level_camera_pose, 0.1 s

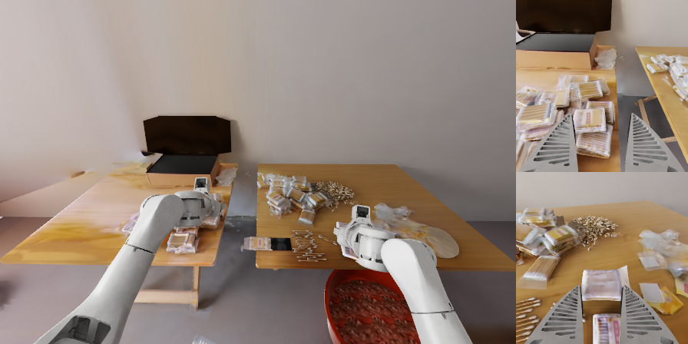R 332 583 565, 22 63 74, 96 -1 -28, 68. L -190 540 662, -5 63 78, 100 1 6, 95. Base. Camera 634, 0 50 87, 100 0 0
R583646391522563574596499472068 L453635416495563578600501506095 B500500500

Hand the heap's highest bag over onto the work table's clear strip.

R584647391522563574596500471048 L451635416494563577600501507096
